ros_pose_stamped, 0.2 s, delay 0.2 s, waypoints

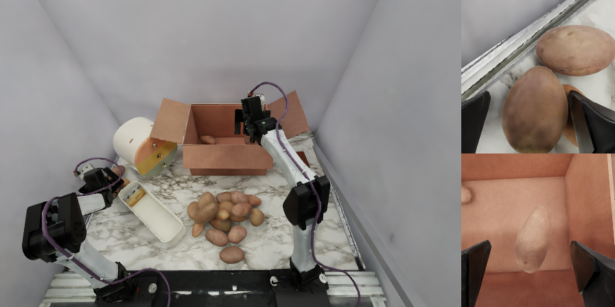R 537 -176 264, 82 -8 -57, -10 -100 -1, 88. L 410 498 46, 66 54 -53, 71 -69 17, 85. Camera -59 -59 851, 62 -3 -78, -5 -100 0
right_pose: {position: {x: 0.5372, y: -0.1757, z: 0.2635}, orientation: {x: 0.884, y: -0.044, z: 0.465, w: 0.020}}
right_gripper: {position: 0.0877}
left_pose: {position: {x: 0.4102, y: 0.4980, z: 0.0458}, orientation: {x: -0.788, y: -0.378, z: -0.472, w: 0.117}}
left_gripper: {position: 0.0854}

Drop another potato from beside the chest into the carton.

right_pose: {position: {x: 0.5001, y: -0.1559, z: 0.2938}, orientation: {x: 0.895, y: -0.073, z: 0.439, w: 0.010}}
right_gripper: {position: 0.0922}
left_pose: {position: {x: 0.4227, y: 0.4984, z: 0.0425}, orientation: {x: -0.779, y: -0.372, z: -0.494, w: 0.107}}
left_gripper: {position: 0.0438}
